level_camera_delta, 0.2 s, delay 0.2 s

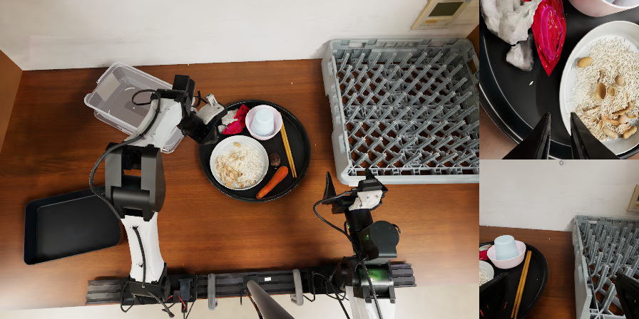R 271 700 232, -8 7 99, 100 -5 8, 94. L -85 830 395, 44 90 2, 66 -31 -68, 19. Camera 897, 0 93 36, 100 0 0

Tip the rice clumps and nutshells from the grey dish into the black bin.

R500500500 L520538499499498501499
